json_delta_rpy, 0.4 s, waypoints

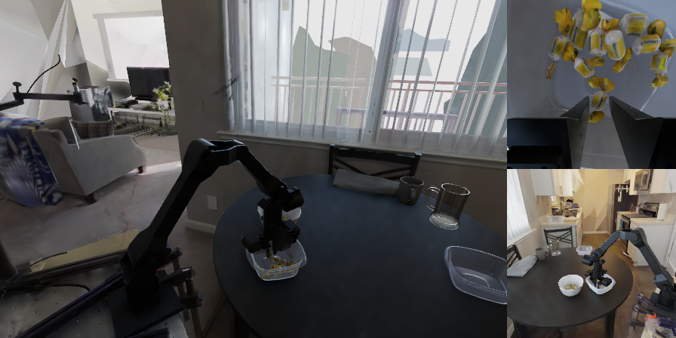R 390 8 22, 0 0 -100, -100 8 0, 24. Camera -36 -511 617, 52 75 -41, 83 -56 0

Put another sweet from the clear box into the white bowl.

{"arm": {"position": {"x": 0.0, "y": 0.0, "z": -5.3}, "rotation": {"roll": 0.0, "pitch": -0.1, "yaw": -0.2}, "grip": 0.06}}
